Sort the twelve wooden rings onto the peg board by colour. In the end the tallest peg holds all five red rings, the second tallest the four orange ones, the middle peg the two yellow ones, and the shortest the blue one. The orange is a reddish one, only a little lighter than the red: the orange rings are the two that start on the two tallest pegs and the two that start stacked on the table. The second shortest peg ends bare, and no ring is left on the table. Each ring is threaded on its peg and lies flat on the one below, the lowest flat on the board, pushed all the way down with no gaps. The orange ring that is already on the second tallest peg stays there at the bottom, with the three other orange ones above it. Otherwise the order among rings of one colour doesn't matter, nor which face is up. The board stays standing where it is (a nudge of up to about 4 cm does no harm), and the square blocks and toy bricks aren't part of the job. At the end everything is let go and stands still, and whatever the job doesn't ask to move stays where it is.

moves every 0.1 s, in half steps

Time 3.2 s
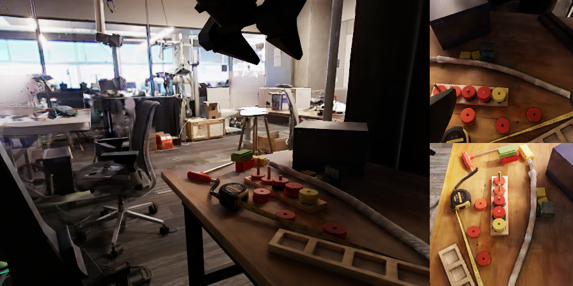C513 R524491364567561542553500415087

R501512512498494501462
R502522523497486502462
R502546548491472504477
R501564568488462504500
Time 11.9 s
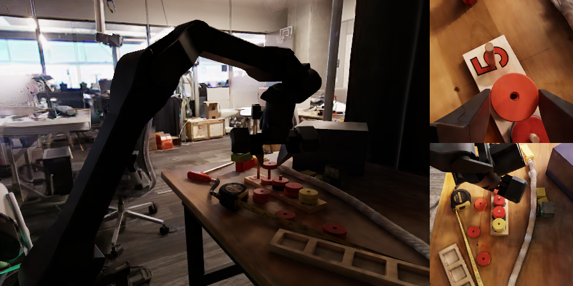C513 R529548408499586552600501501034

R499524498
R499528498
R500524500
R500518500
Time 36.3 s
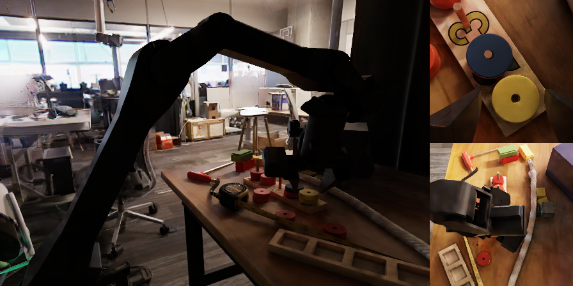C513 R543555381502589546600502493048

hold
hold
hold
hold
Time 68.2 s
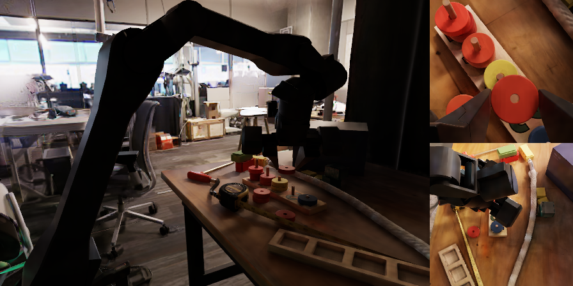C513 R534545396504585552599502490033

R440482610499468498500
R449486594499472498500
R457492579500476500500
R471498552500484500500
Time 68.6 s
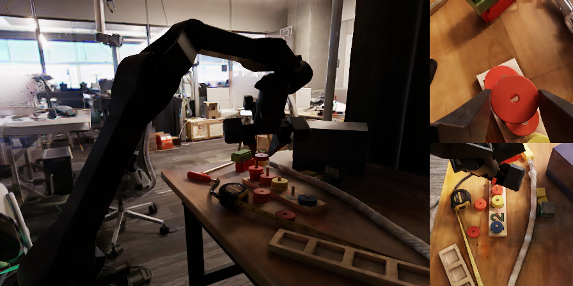C513 R525543412495586551600501507033

R481500535500490500500
R493500517
R499498506
hold
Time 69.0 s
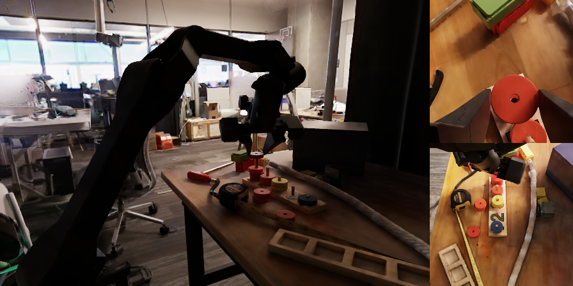C513 R522544416493586551599502511033

hold
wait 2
R499502498500502500500
R500502497502504499500
R499502496500506500500
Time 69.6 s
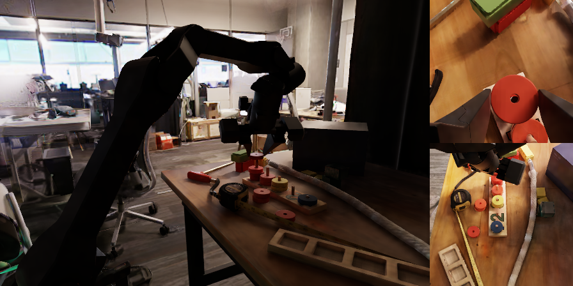C513 R522544416494585552600502510033

R500502497500506500500
R500502497
R500506497
R499508498
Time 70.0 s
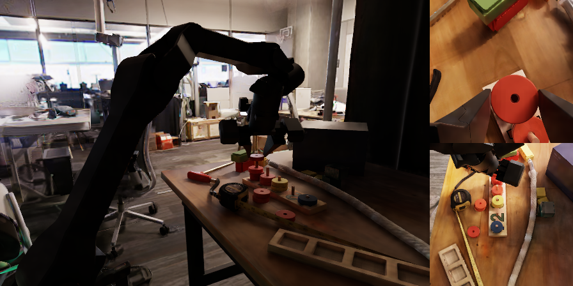C513 R522545415495585552600501508033

R500510500
R500510500
R502510499
R502510499
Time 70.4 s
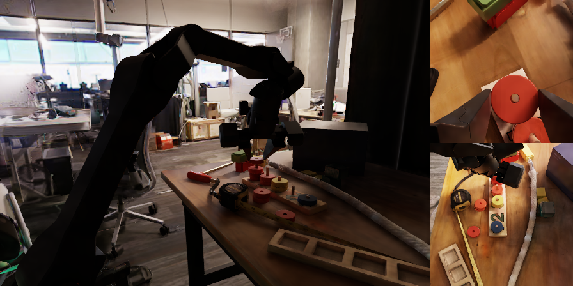C513 R522547415495586552600501508033

R500514500
R500514500
R500514500
R499508498
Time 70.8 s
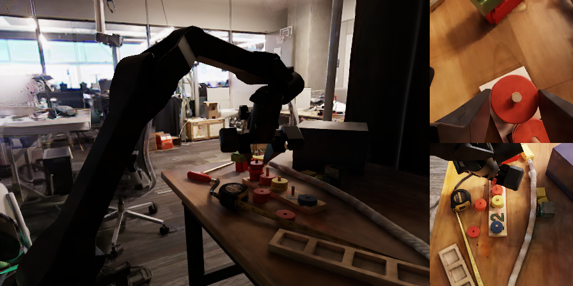C513 R522549415495586552600501508033

hold
hold
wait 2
R500498500500500500516
R500500500500500500516
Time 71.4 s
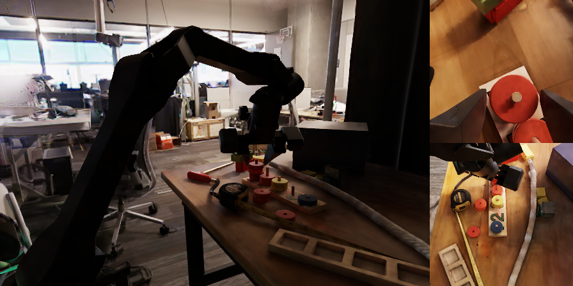C513 R522550415495585552600501508046

R500500500500500500508
hold
hold
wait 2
R500494500
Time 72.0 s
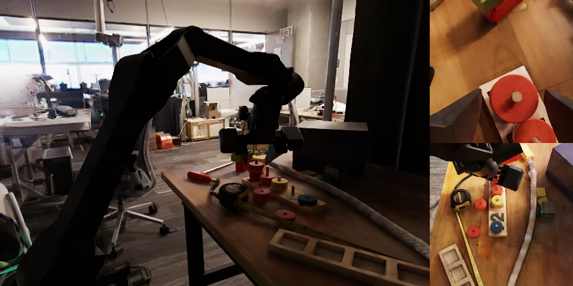C513 R522550415495586552600501508047

R501486502
R500474500500496500500
R499468498500492500500
R503482476500504500500
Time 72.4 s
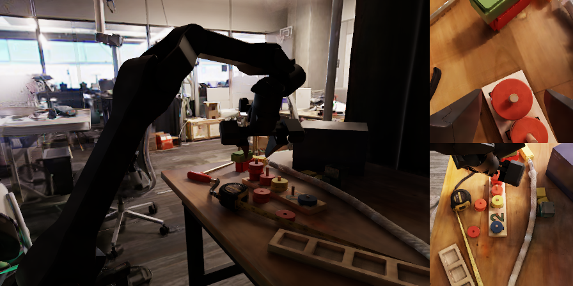C513 R522545415494585552600501510047

R508500455502520499500
R515516421500540500500
R518518400500550500500
R519516384500556500500
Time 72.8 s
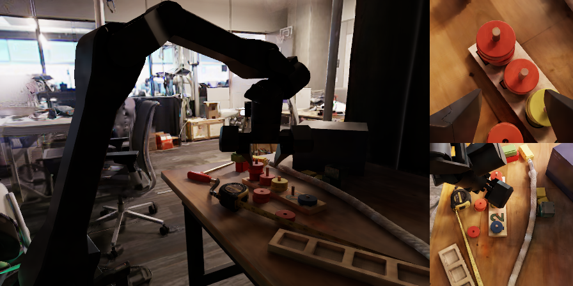C513 R525547399509586551598500483047

R520516379501560502500
R520514381503560500500
R519514387500556500500
R515526416500542500500
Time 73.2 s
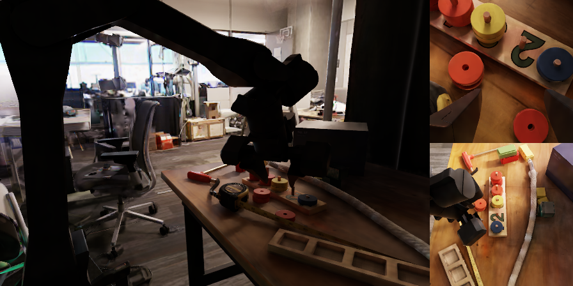C513 R529549376528585544584500446047

R510540442500530500500
R503540466501516502500
R504530478500510500500
R501514492
